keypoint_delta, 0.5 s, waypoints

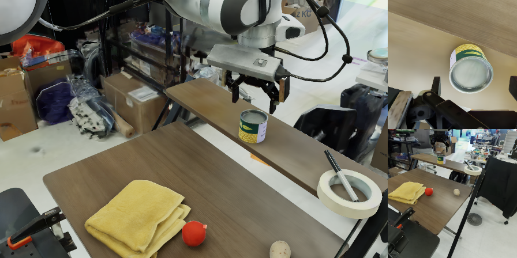R 135 421 709, 6 99 11, -85 0 52, 86. Camera 638, 0 56 83, 100 0 0

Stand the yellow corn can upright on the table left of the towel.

R504552508507500500498501504
